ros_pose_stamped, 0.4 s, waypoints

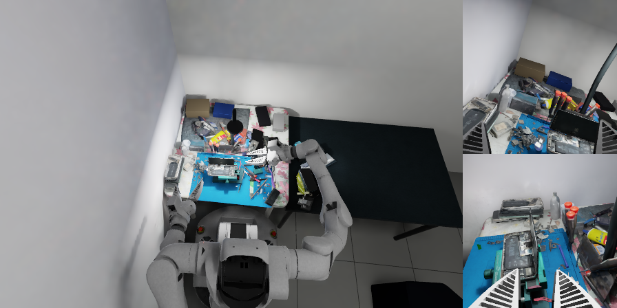R 558 -37 168, 8 85 -52, 99 -15 -9, 38. L 360 249 250, 94 -3 -35, 9 -94 32, 119. Camera -100 38 1399, 48 2 -87, 5 -100 1
right_pose: {position: {x: 0.5581, y: -0.0365, z: 0.1684}, orientation: {x: -0.675, y: -0.553, z: -0.342, w: 0.348}}
right_gripper: {position: 0.0375}
left_pose: {position: {x: 0.3603, y: 0.2494, z: 0.2496}, orientation: {x: 0.811, y: 0.130, z: 0.560, w: 0.106}}
left_gripper: {position: 0.1187}

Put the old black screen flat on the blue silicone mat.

right_pose: {position: {x: 0.5729, y: -0.0229, z: 0.1659}, orientation: {x: -0.652, y: -0.581, z: -0.323, w: 0.365}}
right_gripper: {position: 0.0293}
left_gripper: {position: 0.1185}
